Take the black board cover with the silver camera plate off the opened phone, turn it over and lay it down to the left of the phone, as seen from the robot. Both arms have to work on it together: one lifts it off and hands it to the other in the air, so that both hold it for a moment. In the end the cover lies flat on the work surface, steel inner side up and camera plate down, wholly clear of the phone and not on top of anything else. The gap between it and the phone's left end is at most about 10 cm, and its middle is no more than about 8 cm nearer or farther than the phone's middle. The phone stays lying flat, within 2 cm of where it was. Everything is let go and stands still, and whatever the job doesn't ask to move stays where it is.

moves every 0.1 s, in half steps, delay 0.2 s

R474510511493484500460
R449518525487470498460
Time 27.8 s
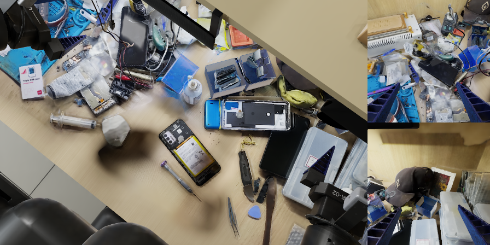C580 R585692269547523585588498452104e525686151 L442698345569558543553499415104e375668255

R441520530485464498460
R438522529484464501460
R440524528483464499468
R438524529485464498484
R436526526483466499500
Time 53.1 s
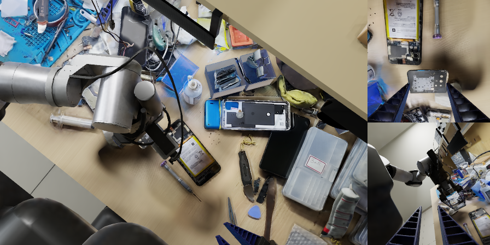C580 R517687236433477571551555566031e520685145 L477736289509599491426501433067e408666297

L501514521510506508500e523484521
L499512524511506507500
L498512520510504505500
L500510514509504506500
L499506510505502504500
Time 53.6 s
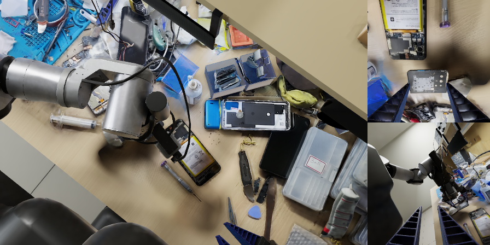C580 R517687236433477571551555566031e520685145 L477739293504600499424503435067e412665299

L500508507e507486512
L500512507e504484514
L496512509
L497510507
L497510507
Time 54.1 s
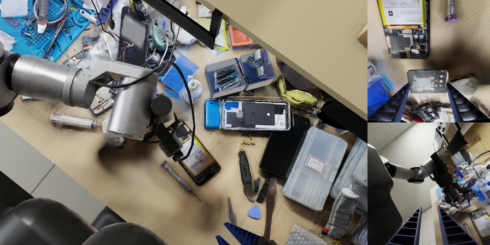C580 R517687236433477571551555566031e520685145 L478741296503600502423503436067e414664301

L499510506
L499510506
L500510504
L498510504
L498508501
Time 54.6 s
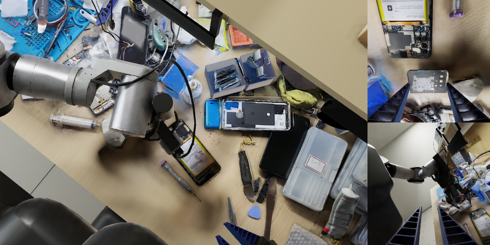C580 R517687236433477571551555566031e520685145 L478743297502600502423503436067e415664301

L498510501e503494505
L498510501e505496504
L498510504
L497510502
L497510499
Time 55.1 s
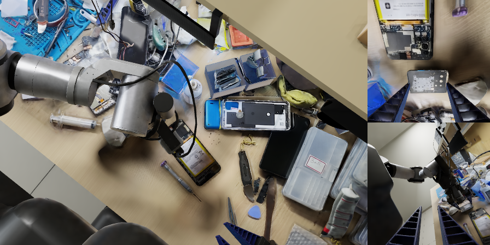C580 R517687236433477571551555566031e520685145 L478745298502600502423503436067e415664301

L497506499
L499504498
hold
hold
hold
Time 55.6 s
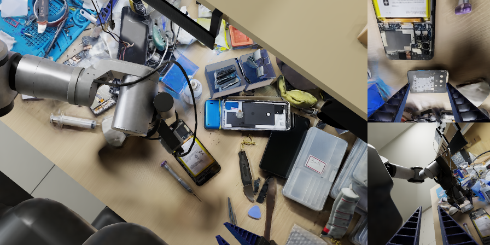C580 R517687236433477571551555566031e520685145 L478746298502600502423503436067e415664301

hold
L497502499501500502514
L497500499500500500513
L499500498500500500508
hold
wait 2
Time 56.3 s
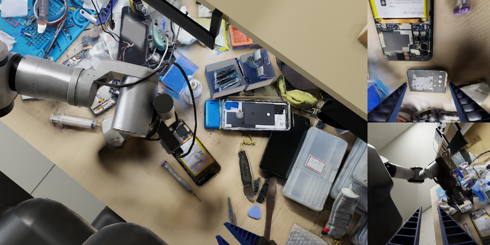C580 R517687236433477571551555566031e520685145 L478747298502600502423503436079e415664301

L500486500
L499474498
L501474502
L499476498
L497474495
L497470492
L497470492
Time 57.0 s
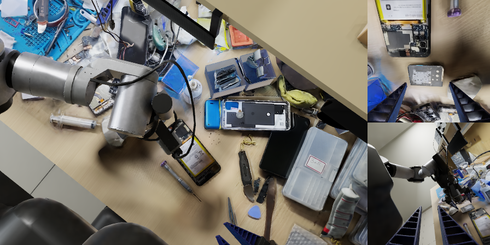C580 R517687236433477571551555566031e520685145 L477741296502600502423503436079e414662302

L496470493
L497472495e500476514
L497472492e501472516
L496474490
L493474488
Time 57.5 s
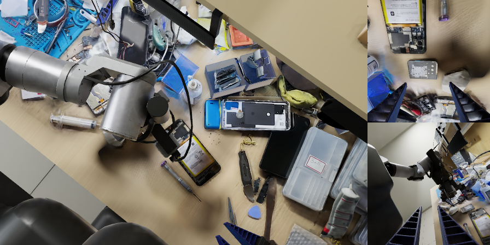C580 R517687236433477571551555566031e520685145 L476734294502600502423503436079e414659304

L494474490
L495472492
L494472490e502468515
L497482495e503468517
L500494500
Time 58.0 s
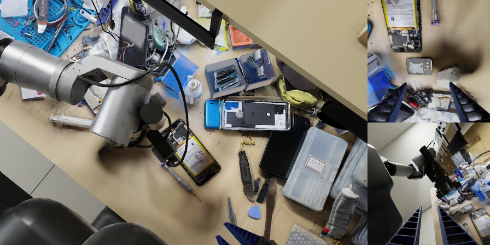C580 R517687236433477571551555566031e520685145 L474727291502600502423503436079e413655306

hold
hold
hold
hold
hold
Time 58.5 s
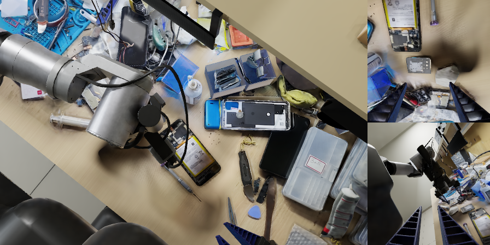C580 R517687236433477571551555566031e520685145 L474727291502600503423503436079e414652307

hold
hold
hold
hold
hold
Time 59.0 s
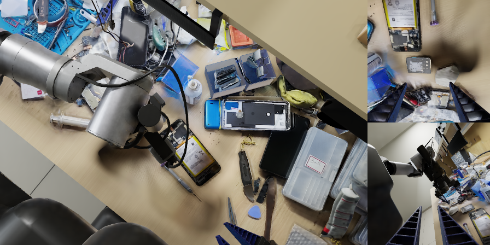C580 R517687236433477571551555566031e520685145 L474727291502600503423503436079e414652307

hold
hold
hold
hold
hold
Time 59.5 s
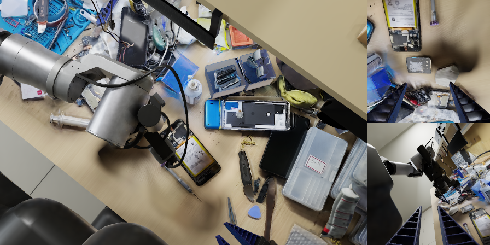C580 R517687236433477571551555566031e520685145 L474727291502600503423503436079e414652307

done
